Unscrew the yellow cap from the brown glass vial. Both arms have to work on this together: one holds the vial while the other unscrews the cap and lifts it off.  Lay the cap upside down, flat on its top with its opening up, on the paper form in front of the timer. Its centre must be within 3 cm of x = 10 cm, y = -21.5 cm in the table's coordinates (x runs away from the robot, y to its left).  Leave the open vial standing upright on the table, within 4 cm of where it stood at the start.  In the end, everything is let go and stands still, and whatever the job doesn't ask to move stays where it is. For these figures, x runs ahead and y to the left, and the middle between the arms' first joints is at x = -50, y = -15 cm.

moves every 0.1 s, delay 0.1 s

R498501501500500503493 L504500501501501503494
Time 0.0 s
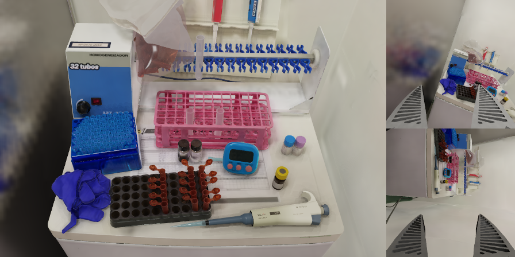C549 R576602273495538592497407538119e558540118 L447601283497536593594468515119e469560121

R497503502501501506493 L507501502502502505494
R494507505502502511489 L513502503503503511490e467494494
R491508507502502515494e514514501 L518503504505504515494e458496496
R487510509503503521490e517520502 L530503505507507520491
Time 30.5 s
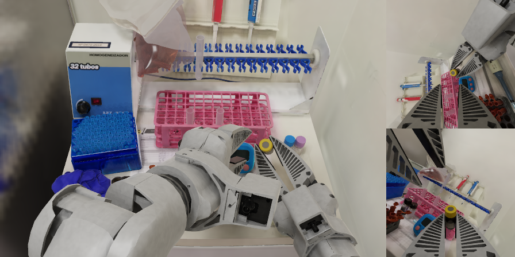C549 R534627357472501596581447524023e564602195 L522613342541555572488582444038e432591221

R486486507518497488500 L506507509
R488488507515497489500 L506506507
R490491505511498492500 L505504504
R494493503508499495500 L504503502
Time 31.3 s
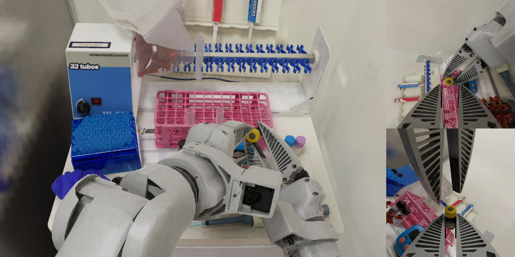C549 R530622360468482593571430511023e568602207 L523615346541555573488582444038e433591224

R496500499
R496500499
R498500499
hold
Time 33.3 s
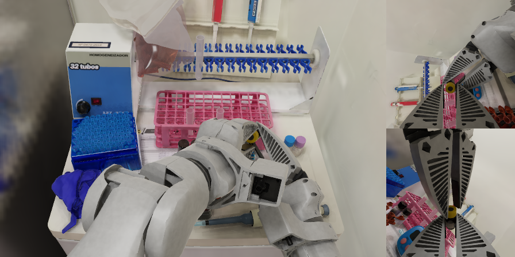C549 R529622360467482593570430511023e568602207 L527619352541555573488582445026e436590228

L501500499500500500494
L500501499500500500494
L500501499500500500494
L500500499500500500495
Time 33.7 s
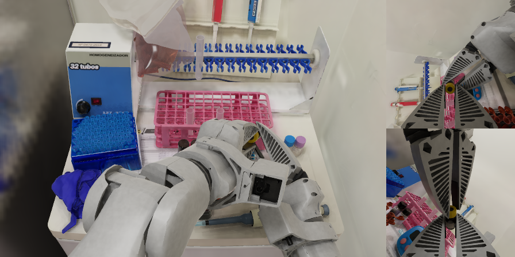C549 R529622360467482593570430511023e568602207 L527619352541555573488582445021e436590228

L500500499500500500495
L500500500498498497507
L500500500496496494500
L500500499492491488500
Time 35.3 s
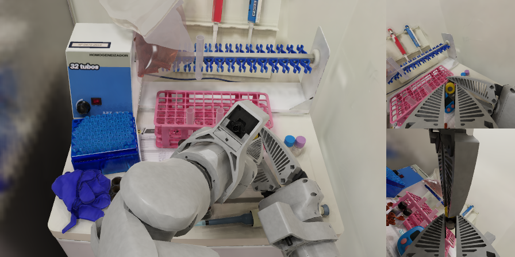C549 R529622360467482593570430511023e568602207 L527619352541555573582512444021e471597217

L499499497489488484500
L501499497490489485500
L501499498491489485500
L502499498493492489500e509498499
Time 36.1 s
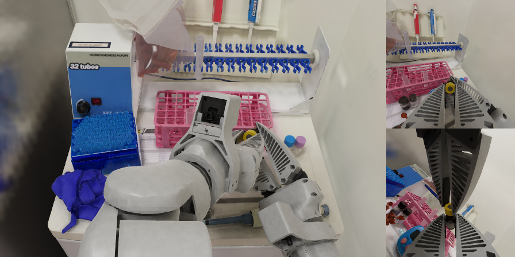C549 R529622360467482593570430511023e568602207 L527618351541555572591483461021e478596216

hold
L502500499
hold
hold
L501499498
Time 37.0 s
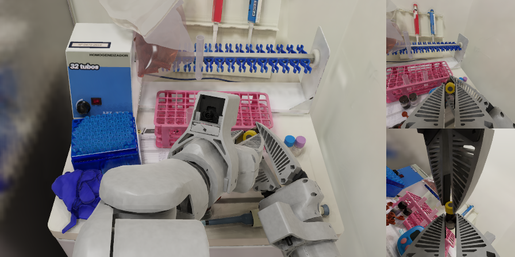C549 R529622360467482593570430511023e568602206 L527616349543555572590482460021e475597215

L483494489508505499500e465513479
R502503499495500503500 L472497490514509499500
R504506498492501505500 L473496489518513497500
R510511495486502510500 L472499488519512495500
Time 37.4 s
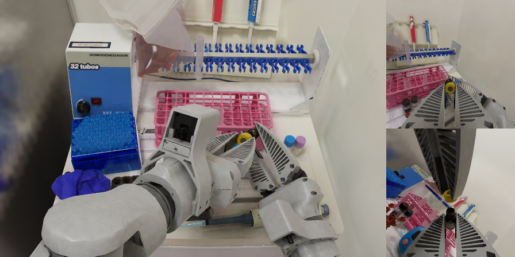C549 R529622360467486593572433515023e567602203 L520613344555540573583485446021e463601205

R512517492481502513500 L475500487518510493500
R514518490479503515500 L478502486515506489500
R514521489477503516500 L480502486513503486500e486499472
R514521489476503517500 L481503486511501483500e491499478
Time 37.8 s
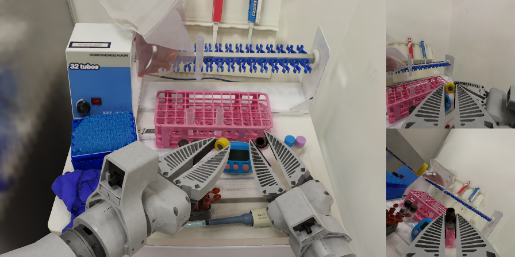C549 R534629357470508595584455530023e563602194 L512611339566513574575486435021e454602191

R514520489476503517500 L479504486511500483500
R514519490477503516500 L480503486510500482500
R514518490477503516500 L481501486510499482500
R512518493482503513500 L481499488510499482500
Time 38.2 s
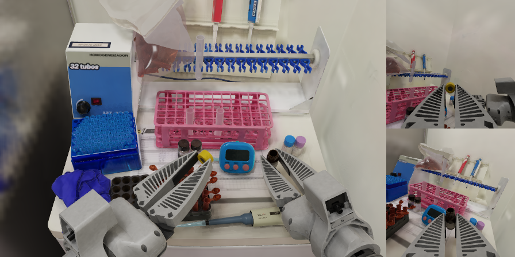C549 R540638353469534589592486537023e559601192 L504612332567485573569477432021e452602189

R510516496486503510500 L481498488511499482500e493500523
R507518498492501506500 L482498490510499484500e489499530
R505516500496501504500 L482502491509499487500
R503516500 L488500495507499491500
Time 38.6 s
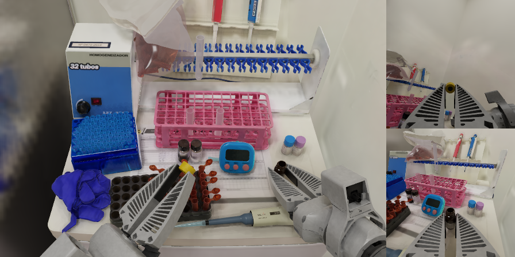C549 R543646352468543584593499536023e558601195 L497612326559458568562471428021e451602198

R502512501 L492499499504499494500
R501508501 L496498501502499497500e490497515
R502505501 L498499502e487497509
R502502501 L495503501
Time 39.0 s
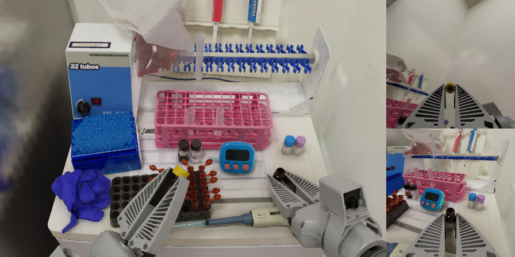C549 R543649352467543584593500536023e558601196 L496611326557453567561470427021e450601203

Re505501500 L496501501
Re505501499 L498500501
L498500501
hold
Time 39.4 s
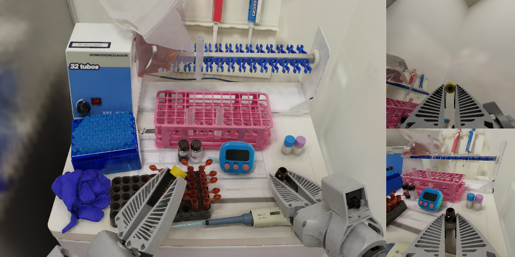C549 R544649352468542585593500536023e559601196 L496611326557453568562470427021e448601204

hold
hold
hold
hold
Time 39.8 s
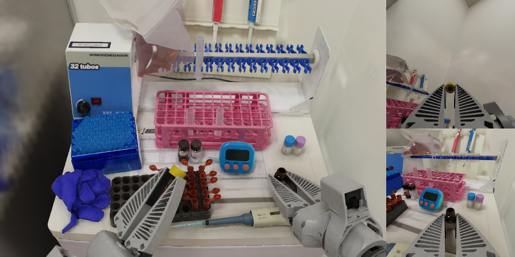C549 R544649352468543584593500536023e559601196 L496611326557453568562470427021e448601204

hold
R500500500500500500517
R500500500500500500517
R500500500500500500512
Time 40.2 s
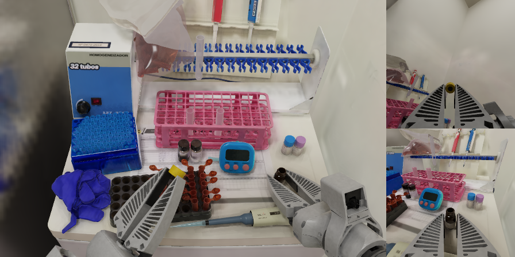C549 R544649352468543584593500536037e559601196 L496611326557453568562470427021e448601204

R500500499
R501498497
R501496495
R503491491
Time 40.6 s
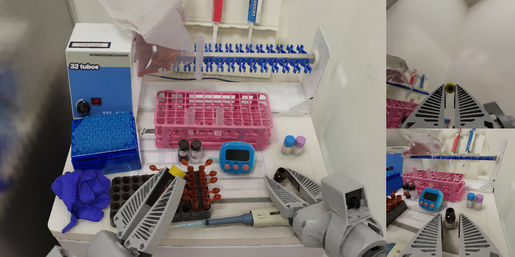C549 R544648352468543585593500535039e559601195 L496611326557453568562470427021e448601204

R504488487
R505481485
R506475485
R506471489
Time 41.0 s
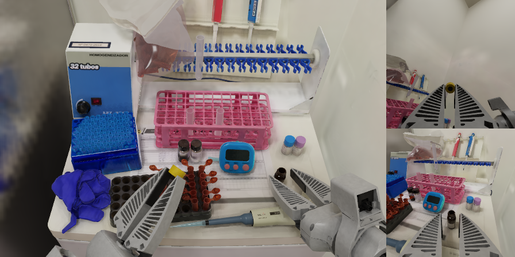C549 R545640347467542584593501536039e560601191 L496611326557453568562470427021e448601204

R505471492
R504477495
R503484496
R501493497
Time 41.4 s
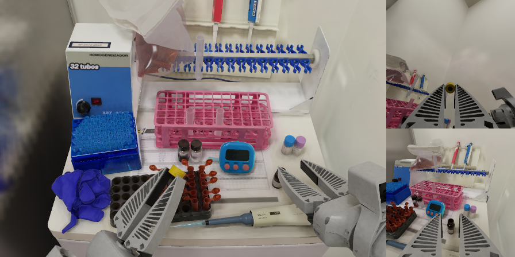C549 R547631345467542584593501536039e560601190 L496611326557453568562470427021e448601204

R501497499
hold
hold
hold
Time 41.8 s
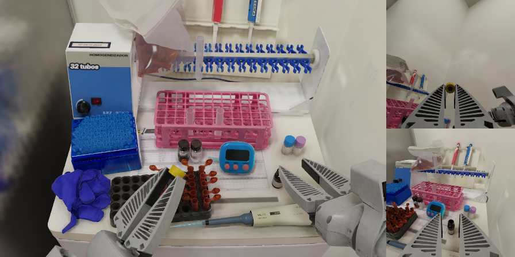C549 R547630345468543584593500536039e560601190 L496611326557453568562470427021e448601204

Re501500499
R500499501500500501500e501500500
R499498502500501503500e501500501
R498496505500503506500e501500502
R499495507500504507500e501501504
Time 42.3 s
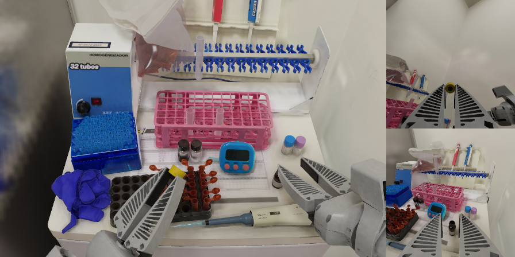C549 R546629345467541585594504534039e561601190 L496611326557453568562470427021e448601204

R499495508499504508500e502501506
R498495508498504509500e502501507
R498496508498505511500e502501508
R497496508497505512500e502501508
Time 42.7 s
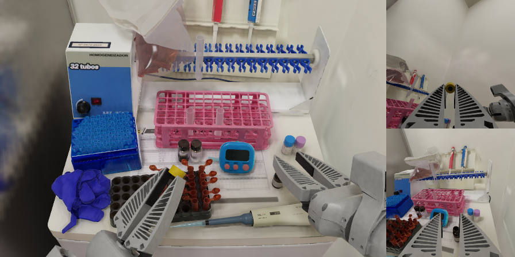C549 R543627348466538586594520528039e561601193 L496611326557453568562470427021e448601204

R495497507496505512500e503501509
R493497507495505512500e503501510
R491498505494504513500e503501511
R488498503494503513500e503500511
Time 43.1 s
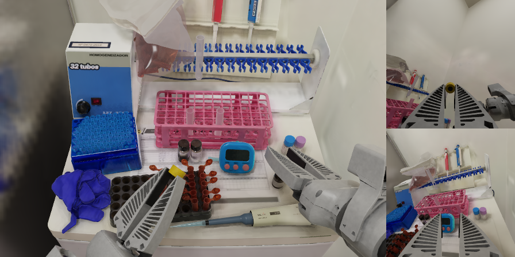C549 R539626349464539585590537522039e562602196 L496611326557453568562470427021e448601204

R487499502493503512500e503500511
R484499500492502512500e503500512
R481498497492500512500e504500512
R480497495492499512500e504500512
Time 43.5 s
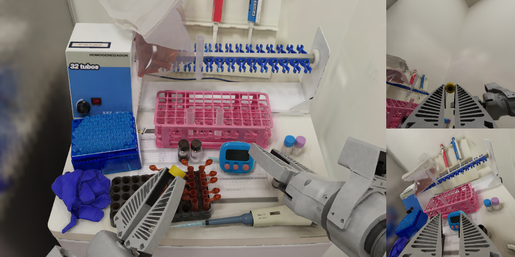C549 R529624348457542580581557514039e563602200 L496611326557453568562470427021e448601204

R479496493491499511500e503500512
R478494491491498510500e503499512
R477492489492496510500e503499512
R477491487493495509500e503499511
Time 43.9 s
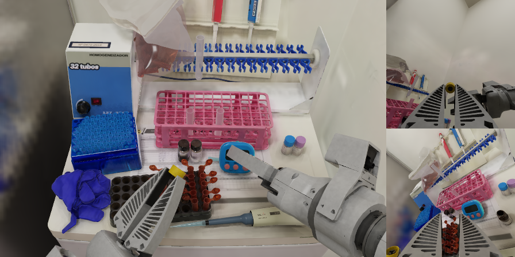C549 R520622343448544573572569510039e564602204 L496611326557453568562470427021e448601204

R478489486493495508500e503499510
R479488485494495507500e503499510
R481487485495494506500e503499510
R483487484495494505500e503499510
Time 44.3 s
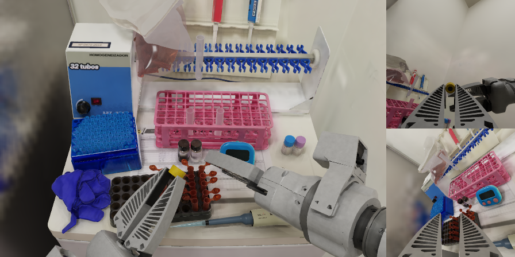C549 R510617336437544564563577509039e565601208 L496611326557453568562470427021e448601204

R486486485496494504500e503499510
R487486486497494504500e503499509
R490487488497495504500e502499508
R492489489498496503500e502499507
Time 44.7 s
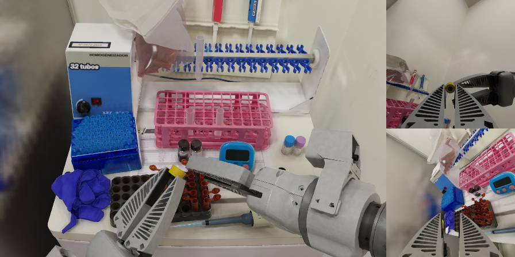C549 R503611329429543556558581510039e565601211 L496611326557453568562470427021e448601204

R494490491499496502500e502499505
R496492493499497502500e502499505
R498494496499498501500e501499504
R500497498e501499503
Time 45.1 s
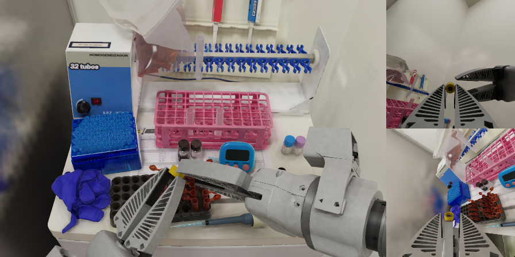C549 R501608325425542551555582512039e566601212 L496611326557453568562470427021e448601204

R501498500e501500502
hold
R501499501
R501499501
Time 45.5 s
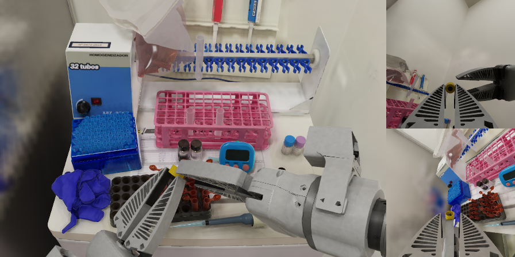C549 R501608325425543551555582512039e566601213 L496611326557453568562470427021e448601203

R501499501
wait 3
L501500499
L502500497
L505499495
L508498493e494500495
L509497492e492499495
L503497493
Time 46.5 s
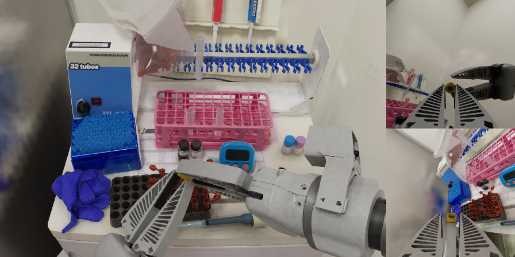C549 R501608325425543551555582512039e566600213 L499610323557454567562470427021e448601201

L503496494
L504497494
L505499496e494499499
L504499498e493498502
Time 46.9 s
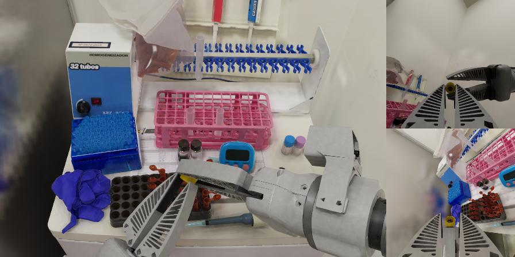C549 R501608325425543551555582512039e566600213 L502609321557453567561470427021e446601198

L497499500
L497499500
hold
hold
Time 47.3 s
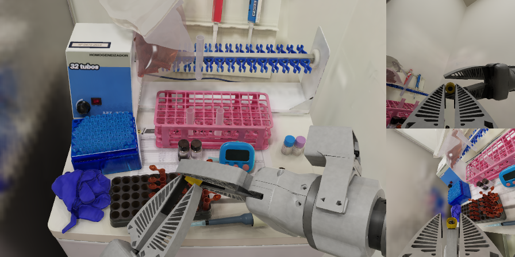C549 R501608325425543551555582512039e566600213 L501609321557454568562470427021e445601198

hold
R500500500500500500495
R500500500500500500495
R500500500500500500494
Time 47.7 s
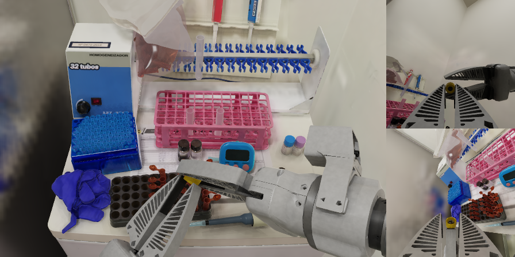C549 R501608325425543551555582512034e566600213 L501609321557454568562470427021e445601198

R500500500500500500494
R500500500500500500494
R500500500500500500494
R500500500500500500494
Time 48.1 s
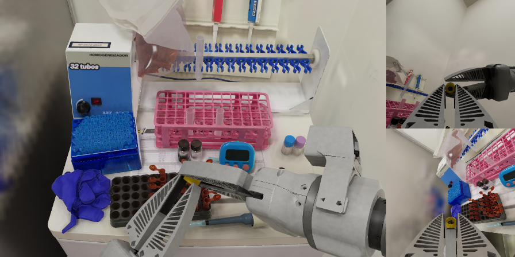C549 R501608325425543551555582512026e566600213 L501609321557454568562470427021e445601198

R500500500500500500494
R500499500500500501494
R500499500500500501495
R500500500500500500495
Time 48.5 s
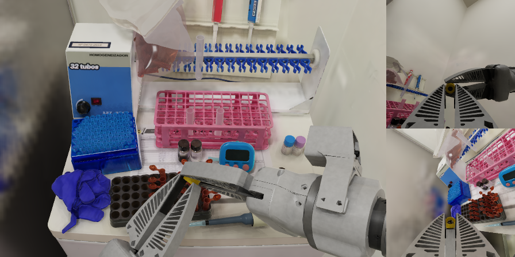C549 R501608325425542551555583512022e566600213 L501608321557453568562470427021e445601198

R500500500500500500507
hold
hold
hold
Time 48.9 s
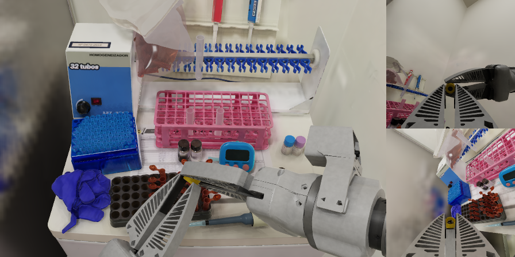C549 R501608325425542551555583512022e566600213 L501608321557453568562470427021e445601198

L500501500500500500514
L500501500500500500512
L500500500500500500508
hold
L499499499e493498505
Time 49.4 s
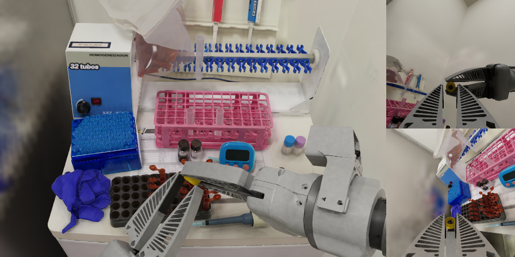C549 R501608325425542551555583512022e566600213 L501609321557454568562470428031e444601199

L498501497e491498506
L492505494
L492507490500499501500
L491511480498496501507
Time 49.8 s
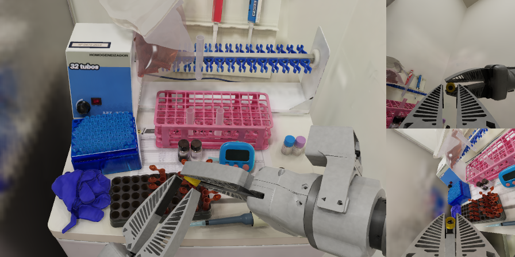C549 R501608325425542551555583512022e566600213 L499610319557454568563471428031e442600196

L489513473497494502507
L490515468496493503506
L490515467495493503500
L494512473496494502500
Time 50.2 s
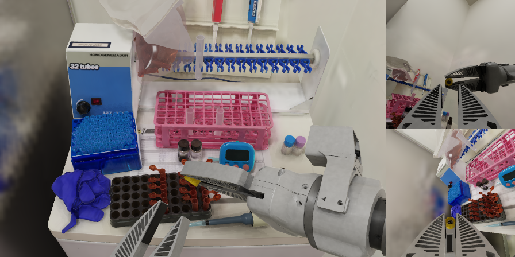C549 R501608325425542551555583512022e566600213 L495614309551459575570470436038e441600185

L496509480497496501500
L499504490e496497491
L501501496
hold
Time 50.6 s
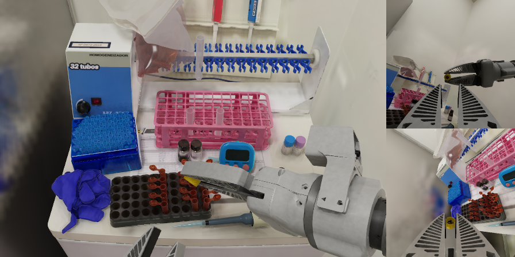C549 R501608325425542551555583512022e566600213 L494616304549461578573469439038e441599178

hold
R500501500e501500500
R501504502e500500500
R504509506500502498500e500500499
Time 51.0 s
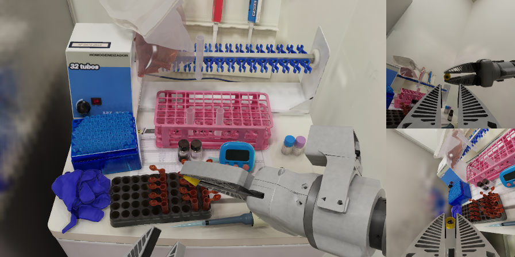C549 R501608325425542551554583512022e566601213 L494616304549461578573469439038e440599178

R507514510500504497500e499501497
R507516512500505497500e499501495
R508519512500505496500e498501494
R511522514500506496500e498501494
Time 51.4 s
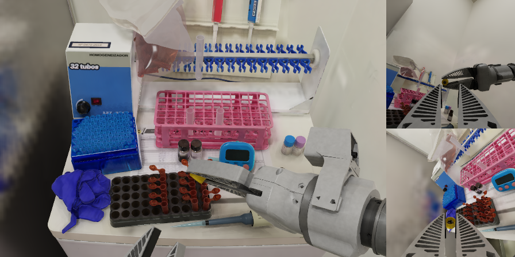C549 R504614331431545556559580509022e566601211 L494616304549461578573469439038e440599178

R513524516501507495500e497501492
R514527517502507494500e497501491
R516526517502506494500e497501492
R519526517503506493500e497501492
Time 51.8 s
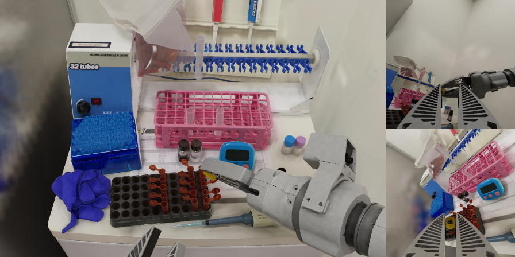C549 R511623338441548564566575505022e565601208 L494616304549461578573469439038e440599178

R520525517505506491500e496501490
R520523515506506491500e496501488
R521520514506505490500e497501488
R521519513507504489500e497501490
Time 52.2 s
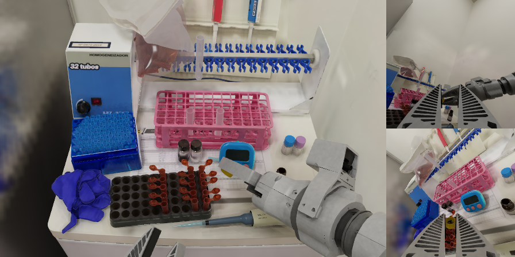C549 R520632346453549573576564505022e564601205 L494616304549461578573469439038e440599178

R519516511508502488500e496501489
R517514508508500488500e496500489
R514510507508499488500e497500490
R511508505509498487500e497500489
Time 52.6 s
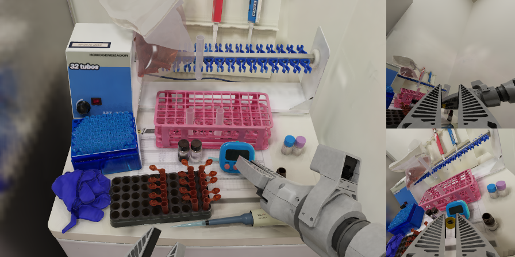C549 R528637351463547580586549512022e563602201 L494616304549461578573469439038e440599178

R507507502509497486500e496500488
R503507499508495486500e496500489
R500506498507494487500e497500491
R498506496506494488500e497500491
